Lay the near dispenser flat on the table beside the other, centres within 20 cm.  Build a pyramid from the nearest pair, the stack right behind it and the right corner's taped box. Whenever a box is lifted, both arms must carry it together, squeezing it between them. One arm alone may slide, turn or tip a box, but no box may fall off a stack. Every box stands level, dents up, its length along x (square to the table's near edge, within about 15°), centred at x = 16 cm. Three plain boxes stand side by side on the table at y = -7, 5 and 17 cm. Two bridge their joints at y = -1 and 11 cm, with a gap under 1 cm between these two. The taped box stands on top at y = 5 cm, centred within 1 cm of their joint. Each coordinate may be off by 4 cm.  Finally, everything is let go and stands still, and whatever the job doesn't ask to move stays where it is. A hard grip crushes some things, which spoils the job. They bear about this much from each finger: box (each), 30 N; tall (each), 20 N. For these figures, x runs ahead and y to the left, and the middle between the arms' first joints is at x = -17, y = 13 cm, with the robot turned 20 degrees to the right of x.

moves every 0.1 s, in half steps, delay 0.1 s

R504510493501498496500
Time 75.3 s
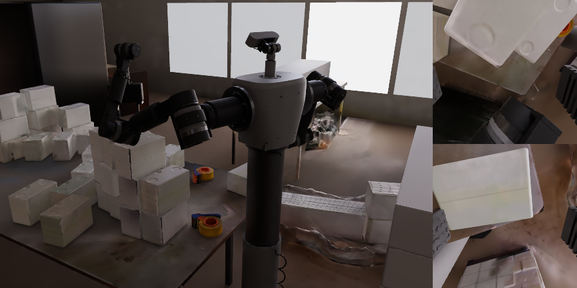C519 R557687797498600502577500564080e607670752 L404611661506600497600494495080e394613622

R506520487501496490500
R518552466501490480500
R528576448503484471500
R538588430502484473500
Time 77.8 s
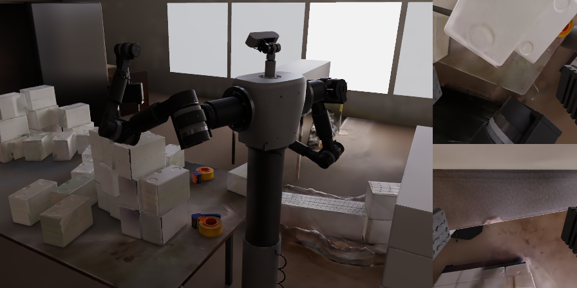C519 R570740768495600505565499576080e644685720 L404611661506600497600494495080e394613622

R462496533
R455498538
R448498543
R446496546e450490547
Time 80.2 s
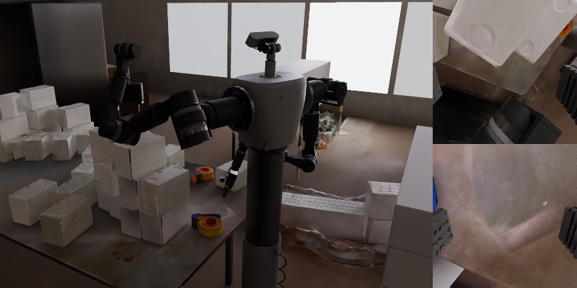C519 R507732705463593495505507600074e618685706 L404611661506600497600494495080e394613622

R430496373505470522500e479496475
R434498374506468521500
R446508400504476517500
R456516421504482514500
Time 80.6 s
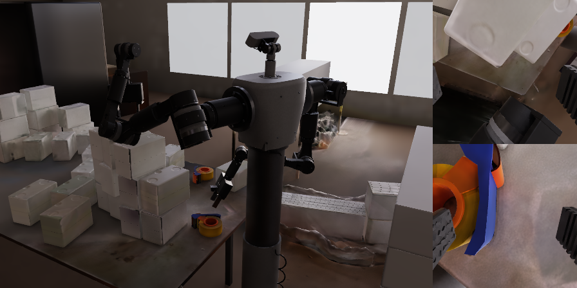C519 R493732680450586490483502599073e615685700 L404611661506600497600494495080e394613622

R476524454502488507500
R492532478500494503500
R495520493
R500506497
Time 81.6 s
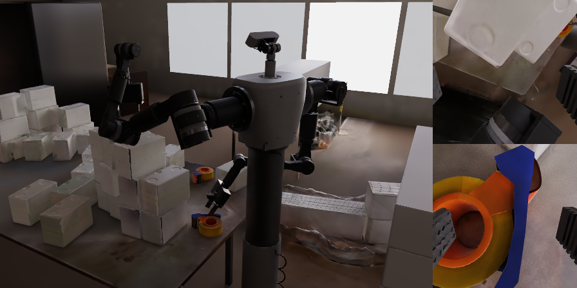C519 R491736674448585491481499598073e615684694 L404611661506600497600494495080e394613622

R536472491500540500500
R530498486497534500500
R514518486496524502500e521498466
R500548494500512500500e503500497
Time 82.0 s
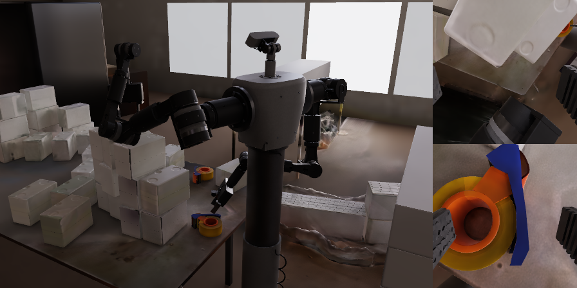C519 R496734673446584503507500600072e619684684 L404611661506600497600494495080e394613622

R486566498
R486560501
R487550502
R489538504
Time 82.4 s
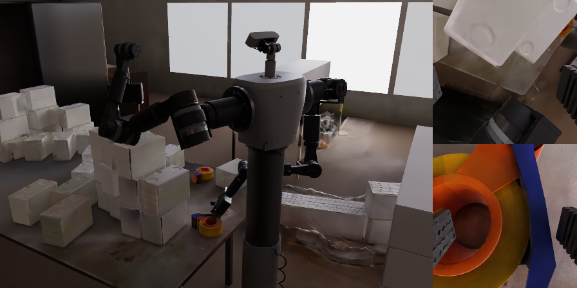C519 R494747672446584504507499600072e618684685 L404611661506600497600494495080e394613622

R490532502
R494516500498500499460
R500504500498500499460e495502512
R499500502500500500460e498502512
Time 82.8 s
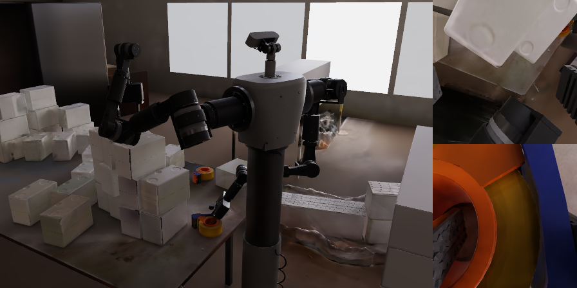C519 R492750673446584504508500600050e617684685 L404611661506600497600494495080e394613622

R499500502502500501460
R499500502500500500460
R500500500500500500460
hold
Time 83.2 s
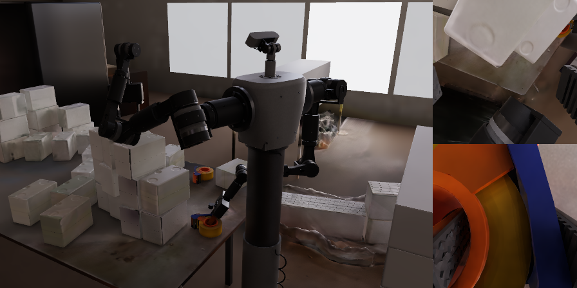C519 R492750673446584504508500600050e616684686 L404611661506600497600494495080e394613622

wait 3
R502484501
R503468503
R509456518
R514448533502502501490
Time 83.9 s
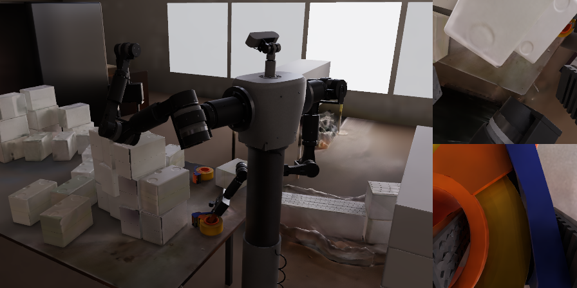C519 R493745674446584504508500600049e618684688 L404611661506600497600494495080e394613622

R517464567505504504490
R518478591503506505490e529508559
R504492616503514503490
R482498626503518503490
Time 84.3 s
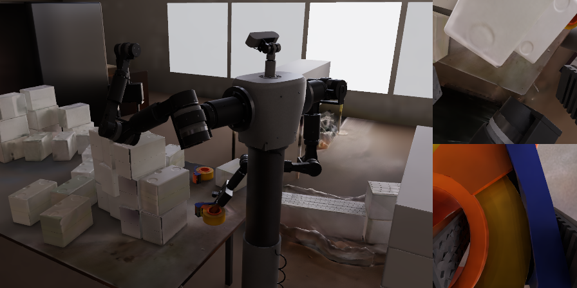C519 R497740691446583509512498599049e620685695 L404611661506600497600494495080e394613622

R460494628502520501490
R444492625500522500490
R429490618502520501490
R422488617503516503490
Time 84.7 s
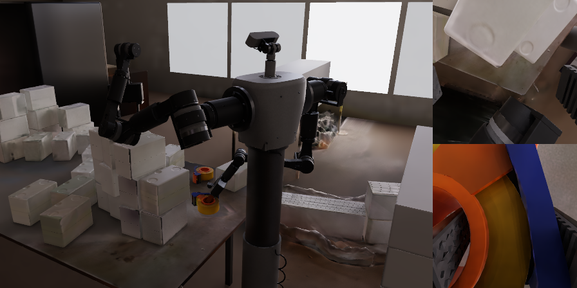C519 R484739720447583518528497596049e609683706 L404611661506600497600494495080e394613622

R422492615503512503490
R425496614505508504490
R429498621506508502490
R438504623506508500490
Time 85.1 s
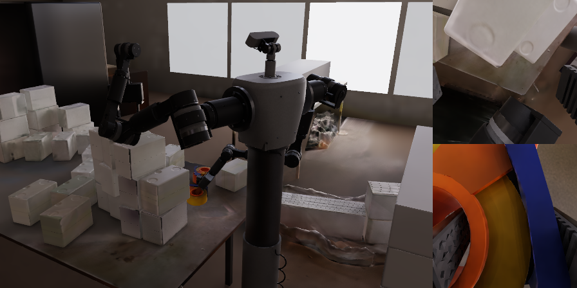C519 R471740741447582524534495594049e596679714 L404611661506600497600494495080e394613622

R449500629502518501490
R463498634497526500490
R480504629493534499490
R494512625491540498490
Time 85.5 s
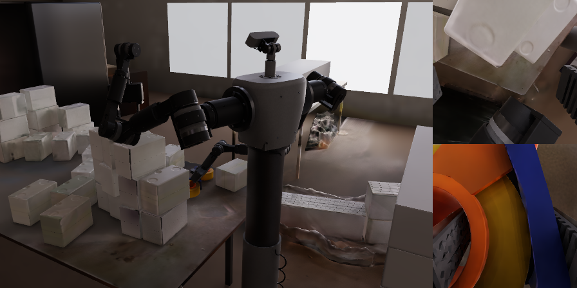C519 R464742769453582531550496586049e582671724 L404611661506600497600494495080e394613622

R498522595493534499490e447454541
R497530566494526500490e456458536
R500528537497512500490
R498518514
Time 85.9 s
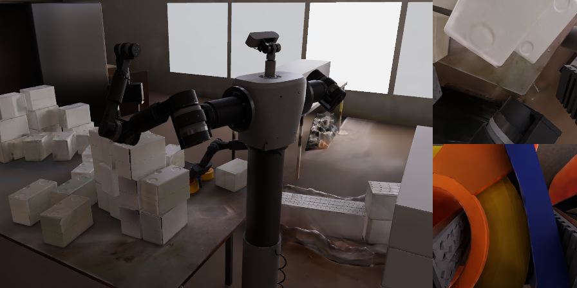C519 R465748784460584536566499575049e573663730 L404611661506600497600494495080e394613622

R499514504
R499512502
R500506500
hold
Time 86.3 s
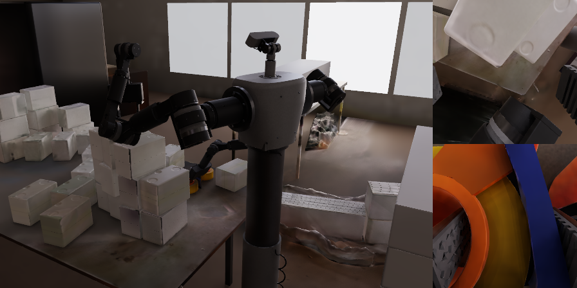C519 R464749785459584537566500575049e571662731 L404611661506600497600494495080e394613622

hold
hold
R498500499500502500516
R500500500500502500516
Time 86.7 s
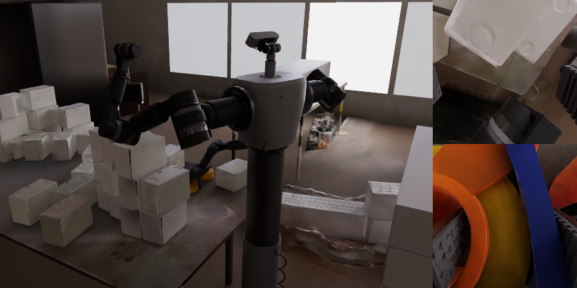C519 R464749785459584537566499575053e571661731 L404611661506600497600494495080e394613622

R500502500498500499511
hold
hold
hold
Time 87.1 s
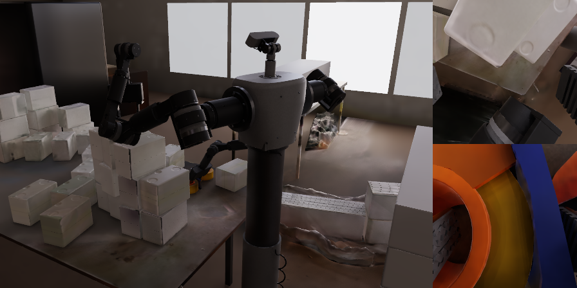C519 R464750785460584536566499575065e572662730 L404611661506600497600494495080e394613622

R503486497
R505474494
R511458491 Le473478467
R513444488 Le466470456
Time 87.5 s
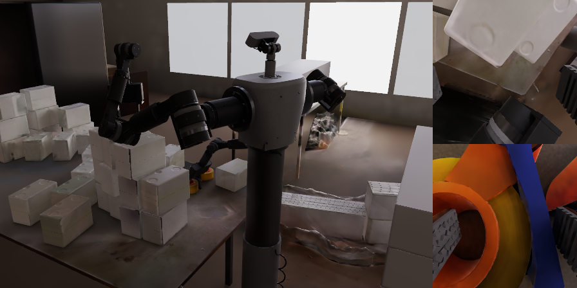C519 R465744783460584536567500574065e573663730 L405612662507600498600493493080e393613620

R498426475492500504500 L484510494506488492500
R484410460482502509500 L483522501515480482500
R467402443474504512491e493494505 L476534501516470474489
R453400429468504513491e478482508 L470542498514462468489e480542421
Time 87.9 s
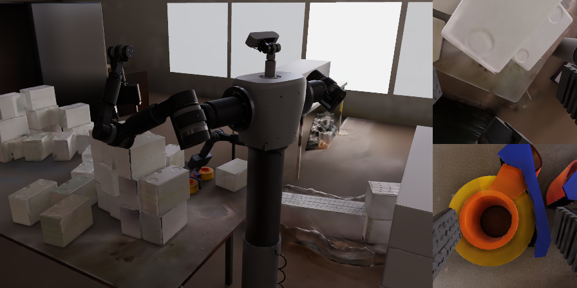C519 R463727774457586526568513572060e575665728 L401615662517598508598483506074e390616612

R450396429470502511484 L468544494506464474481e482532428
R449394423470504511486 L466542487497468482484
R451392422474504509482 L470536485489472491479
R452390420477502509486 L474534484486476498483
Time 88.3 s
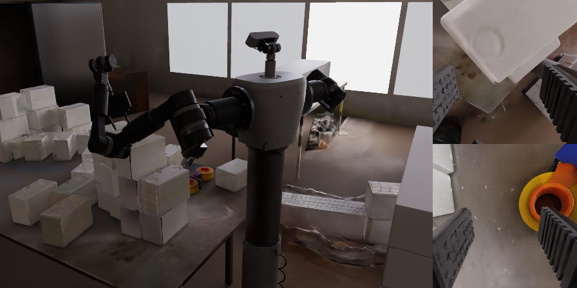C519 R453706758452587508568532566038e569661727 L394624660528595513590469531047e388623602

R453390419478502510482e466468503 L473532482486476501478
R456392419481502510486e471468510 L471534481486476501482
R461392422484500510483 L473536482490476497478
R460392417481500513487 L472540484494474492482
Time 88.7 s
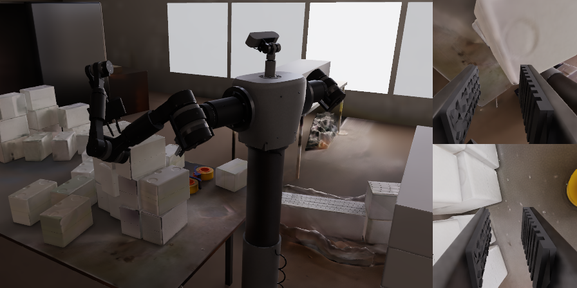C519 R445684741446584495567547558013e563655726 L388631655526596507583473549016e388626597

R462394415483500514487e474474497 L473542485495470490484
R464390415481500516491e478472505 L475544487493468489489
R471394423484498516500 L478544492492468491500
R474398423484500516500 L481544497491468492500
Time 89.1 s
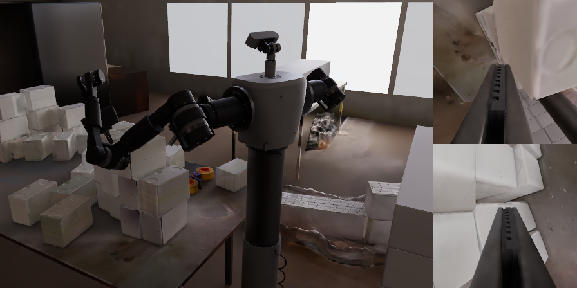C519 R437662723437576485561561550000e557651724 L382641652531595509567472569000e389631592

R476426433488500514500e487482502 L490544502491476495500
R478458445491498511500e496488520 L495544506494482498500
R488492471 L499538510497488500500
R490512481 L505532512
